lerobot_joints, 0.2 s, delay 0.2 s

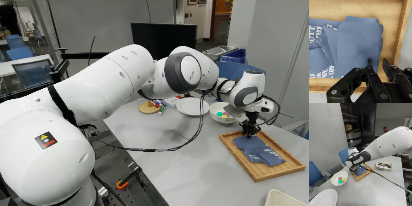R joints 17 76 -28 -55 30 131 13, 794 2 35, 11 -6 -99, 37 93 -2, 29. Camera 61 -300 631, 46 74 -50, 83 -56 -7
{"j1.pos": 16.9, "j2.pos": 76.1, "j3.pos": -27.9, "j4.pos": -55.5, "j5.pos": 30.4, "j6.pos": 131.3, "j7.pos": 12.6, "grip.pos": 32}

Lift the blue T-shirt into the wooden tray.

{"j1.pos": 18.4, "j2.pos": 69.2, "j3.pos": -28.6, "j4.pos": -62.1, "j5.pos": 29.6, "j6.pos": 130.1, "j7.pos": 11.4, "grip.pos": 32}
